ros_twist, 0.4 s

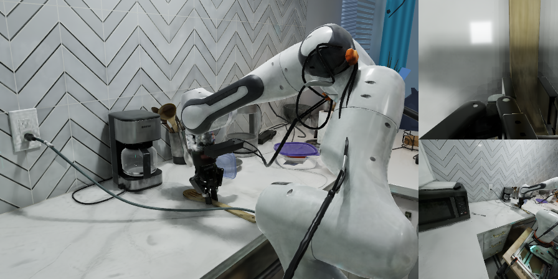R 360 389 14, -7 -23 -97, -96 28 0, 24. Camera -535 -57 483, 86 44 -26, 45 -89 0

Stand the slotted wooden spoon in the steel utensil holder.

twist: {linear: {x: -0.021, y: -0.007, z: -0.007}, angular: {x: 0.01, y: 0.00, z: -0.03}}
gripper: {position: 0.000}
